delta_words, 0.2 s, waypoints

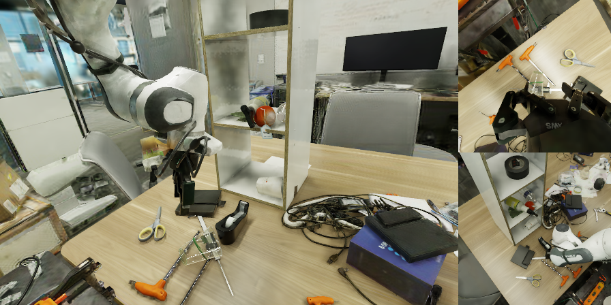R -158 370 494, -21 97 -11, -38 2 92, 80. Camera 563, -3 41 91, 100 7 0

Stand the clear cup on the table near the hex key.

R right 15 down 33 near 6 cw 5 tipleft 1
